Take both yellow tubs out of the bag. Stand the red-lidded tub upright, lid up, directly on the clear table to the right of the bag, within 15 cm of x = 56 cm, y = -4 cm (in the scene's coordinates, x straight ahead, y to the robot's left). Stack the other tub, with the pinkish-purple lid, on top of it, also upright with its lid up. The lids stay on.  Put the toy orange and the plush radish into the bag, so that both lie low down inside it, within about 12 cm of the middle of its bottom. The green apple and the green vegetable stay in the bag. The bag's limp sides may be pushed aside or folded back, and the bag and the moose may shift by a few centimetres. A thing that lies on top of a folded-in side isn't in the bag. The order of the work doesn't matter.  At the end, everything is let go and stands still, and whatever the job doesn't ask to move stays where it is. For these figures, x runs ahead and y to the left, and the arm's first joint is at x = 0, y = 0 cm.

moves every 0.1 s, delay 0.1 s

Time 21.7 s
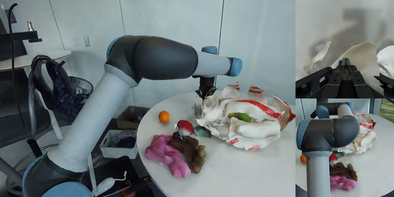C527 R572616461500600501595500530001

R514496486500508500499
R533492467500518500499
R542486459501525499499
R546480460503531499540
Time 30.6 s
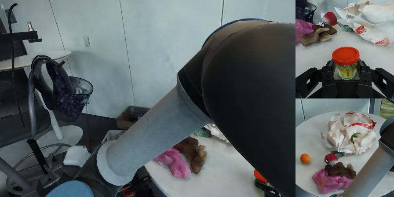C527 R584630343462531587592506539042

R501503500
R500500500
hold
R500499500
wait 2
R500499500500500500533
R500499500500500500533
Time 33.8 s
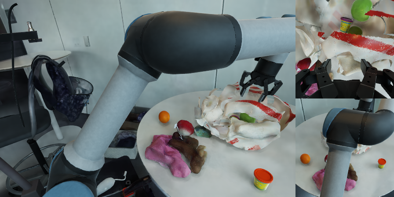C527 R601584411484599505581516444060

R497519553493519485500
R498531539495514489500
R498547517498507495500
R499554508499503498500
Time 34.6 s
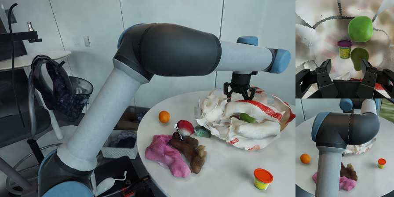C527 R601605427500600500570500428060

R499504500
R499503500
R499503500
R499502500
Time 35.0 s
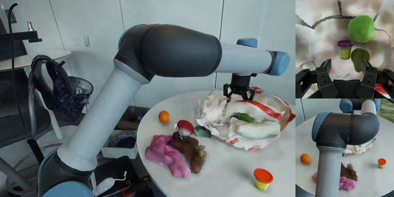C527 R600606427500600500570500428060

hold
hold
R500509503498500502500
R499517506496501504500
R498531511492501508500
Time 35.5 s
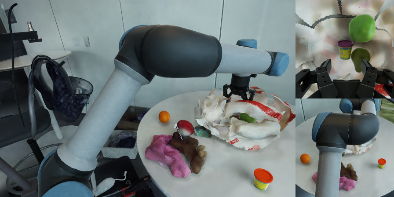C527 R600609428498600498570500428060

R497537513491502510500
R498537509493501507500
R497531503497501503500
R498523498
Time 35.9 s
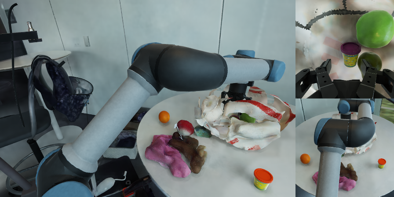C527 R599621431489599489569500427060

R499518497
R501515496
R501514495
R502514495
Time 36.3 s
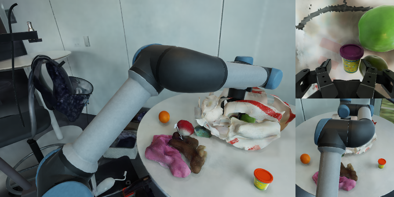C527 R599627430489599489569500427060

R501514495
R501514496
R500512496
R501508497
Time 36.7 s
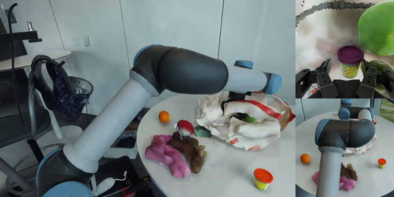C527 R599631429489599490569500427060

R501505497
R501503498
R501502498
R501501498500500501460
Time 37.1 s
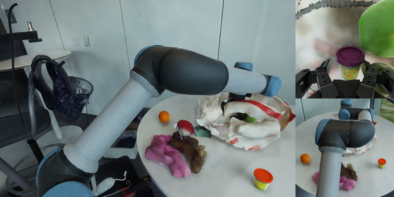C527 R599632429489599489569500427060

R501500499500500501460
R501500499500500500460
R501500499500500500460
R501500499500500500460
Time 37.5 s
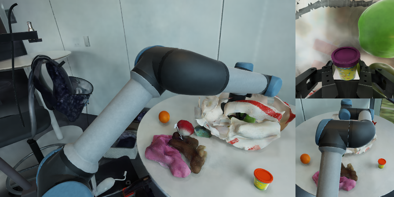C527 R599633428489599489569500427041

R500499500500500500460
R500499500500500500460
hold
hold
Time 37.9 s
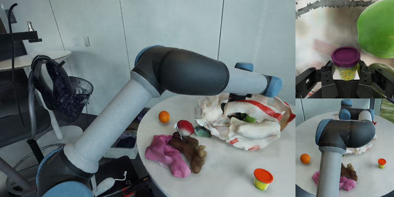C527 R599633428489599489569500427041

hold
hold
R500491500
R500483501
R500467500
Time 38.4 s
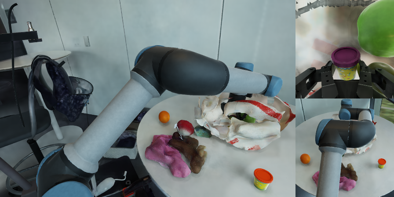C527 R599631428488599489569500427041

R500456500
R499442496503497497490
R499435492505495495490
R498425487507492493490
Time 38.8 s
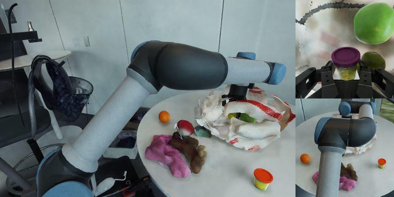C527 R598615427490599491571500429041

R498421486507492493490
R497429481507491496490
R497440478507490498490
R497463463508485506490
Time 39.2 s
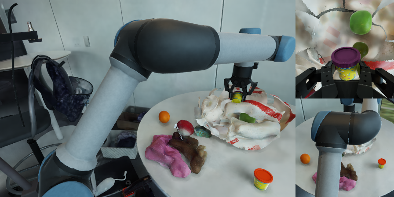C527 R597591420496600498578502437041

R497476452509481512490
R495489438513476519490
R492492434517474520490
R488494432522475519490
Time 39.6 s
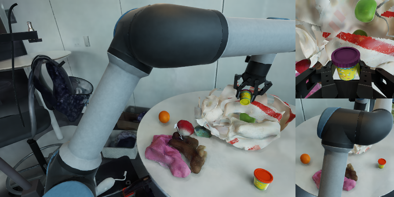C527 R595586401475596509589527463041

R486494434525477517490
R484495439530480513490
R484495442533482510490
R485499446536486505490
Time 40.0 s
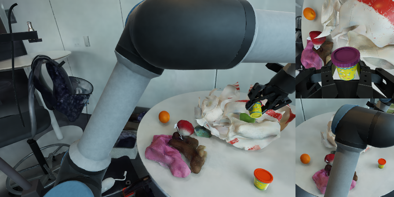C527 R590586378452582531587550501041

R486502449536489502490
R487513453538493497490
R489520455538496494490
R492528457537500489490
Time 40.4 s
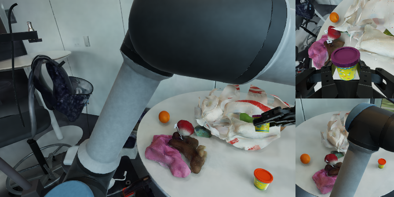C527 R585590360447561560585541533041

R495529459536503487490
R497529465530505487490
R499527471525505488490
R499526482514504492490
